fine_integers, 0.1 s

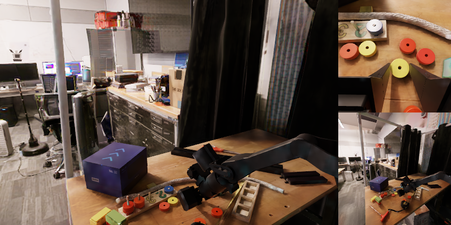R 454 -30 23, 62 -14 -77, -21 -98 0, 33. Camera 51 462 506, 71 -65 -27, -68 -73 -2
45360,-3026,2302,28704,-3003,10374,3300

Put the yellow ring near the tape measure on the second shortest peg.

47243,-1671,4967,28682,-2993,10441,2717
